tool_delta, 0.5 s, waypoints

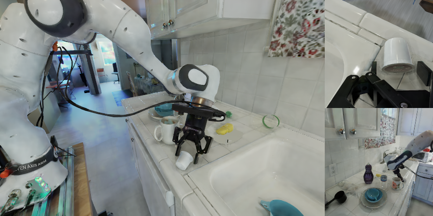R 61 357 379, -34 81 -47, -81 0 58, 67. Camera 377, -3 38 92, 100 7 0

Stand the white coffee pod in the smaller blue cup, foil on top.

R500500499501500500499
